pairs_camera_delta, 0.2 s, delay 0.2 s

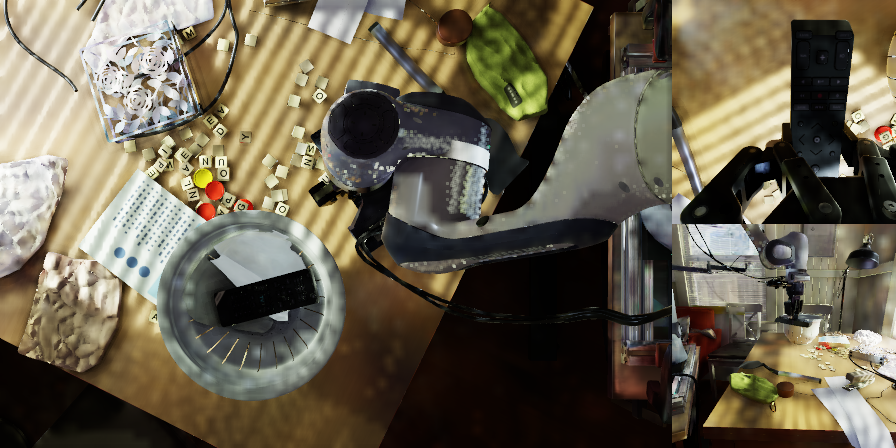R 29 -61 1146, 1 10 99, -83 56 -5, 43. Camera 1313, 0 -4 -100

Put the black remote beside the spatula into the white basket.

position x=-36 y=+39 z=-45 rotation rx=+0.4 ry=+2.0 rz=+0.7 grip=-40
